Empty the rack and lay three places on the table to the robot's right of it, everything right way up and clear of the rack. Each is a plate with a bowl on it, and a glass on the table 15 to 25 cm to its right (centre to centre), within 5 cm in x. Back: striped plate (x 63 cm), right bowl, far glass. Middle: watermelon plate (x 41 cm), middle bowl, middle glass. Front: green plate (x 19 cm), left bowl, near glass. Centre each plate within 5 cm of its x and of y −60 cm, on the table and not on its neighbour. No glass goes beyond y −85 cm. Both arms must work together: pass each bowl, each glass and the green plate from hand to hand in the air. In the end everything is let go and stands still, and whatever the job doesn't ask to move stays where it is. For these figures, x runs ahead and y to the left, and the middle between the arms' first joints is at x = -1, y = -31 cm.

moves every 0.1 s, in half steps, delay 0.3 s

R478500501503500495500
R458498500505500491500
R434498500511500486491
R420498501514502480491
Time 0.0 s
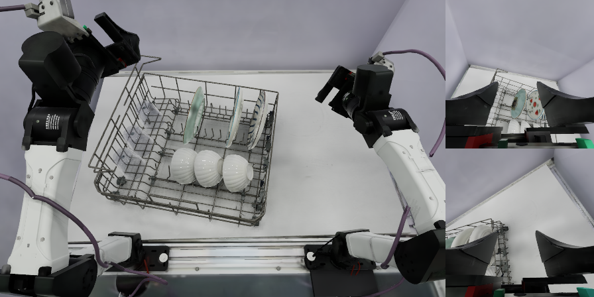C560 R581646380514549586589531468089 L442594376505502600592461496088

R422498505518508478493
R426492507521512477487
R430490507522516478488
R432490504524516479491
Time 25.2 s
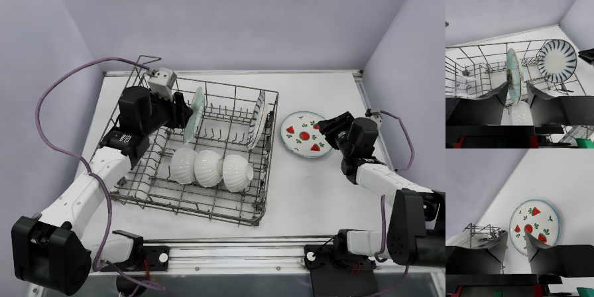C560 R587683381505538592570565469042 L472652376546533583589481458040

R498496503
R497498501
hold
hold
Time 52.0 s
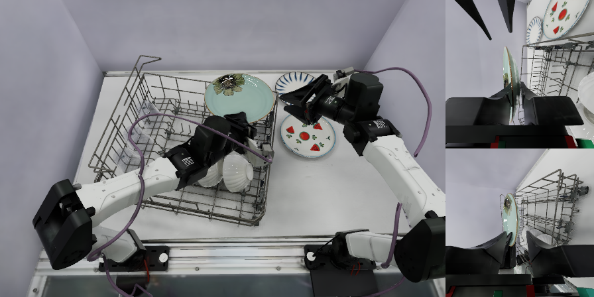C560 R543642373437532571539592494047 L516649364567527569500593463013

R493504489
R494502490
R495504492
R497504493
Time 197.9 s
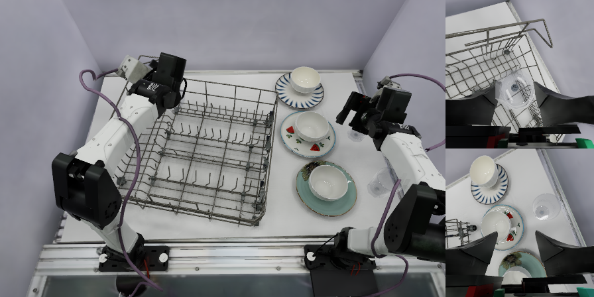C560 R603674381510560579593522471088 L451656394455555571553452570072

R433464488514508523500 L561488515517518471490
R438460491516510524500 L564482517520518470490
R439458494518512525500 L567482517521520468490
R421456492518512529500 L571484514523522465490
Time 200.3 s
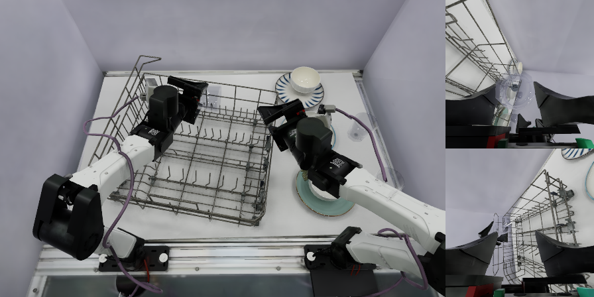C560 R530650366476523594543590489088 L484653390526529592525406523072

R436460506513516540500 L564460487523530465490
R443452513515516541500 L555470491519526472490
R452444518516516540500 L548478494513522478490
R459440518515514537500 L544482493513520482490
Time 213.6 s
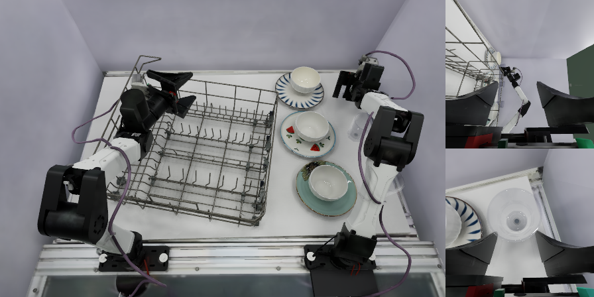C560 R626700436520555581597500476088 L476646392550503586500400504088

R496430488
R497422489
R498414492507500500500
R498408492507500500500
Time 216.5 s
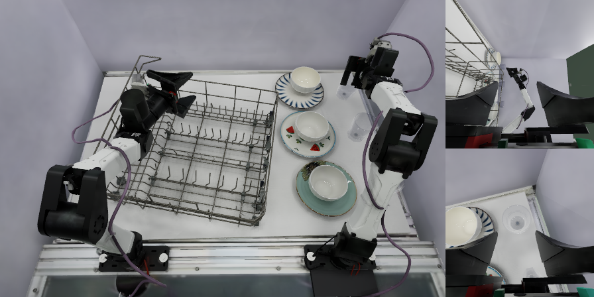C560 R626682434520552583597500476088 L476646392550503586500400503088

R501494503
R501494503
R501494503
R501496503
R499494502
R499496502
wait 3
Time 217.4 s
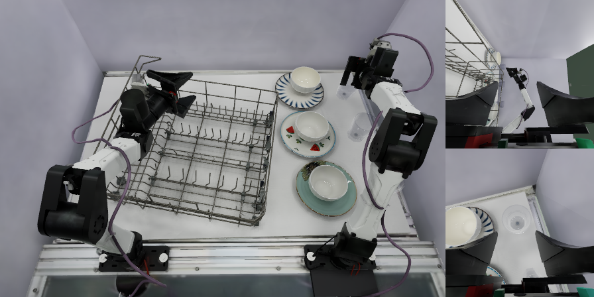C560 R626682434520552583597500476088 L476646392550503586500400503088

hold
hold
hold
hold
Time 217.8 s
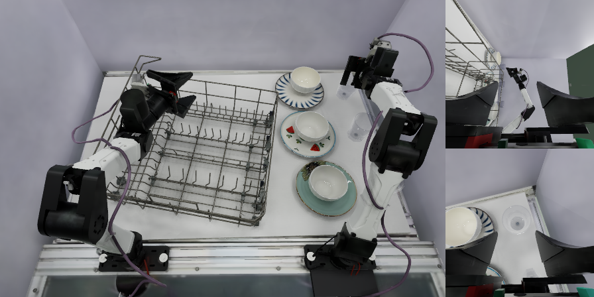C560 R626682434520552583597500476088 L476646392550503586500400503088

done
